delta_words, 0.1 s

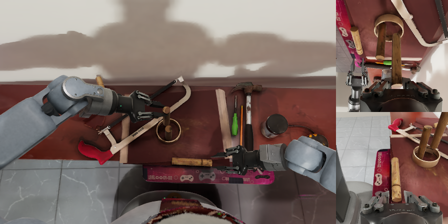R 155 941 137, -72 70 4, 5 0 100, 32. L -10 811 275, 82 58 6, -8 1 100, 23. Camera 993, 0 95 32, 100 0 0

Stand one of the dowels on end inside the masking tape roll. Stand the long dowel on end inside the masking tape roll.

R right 1 near 1 tipaway 0 open 1 L right 7 down 5 away 5 tipaway 1 close 23
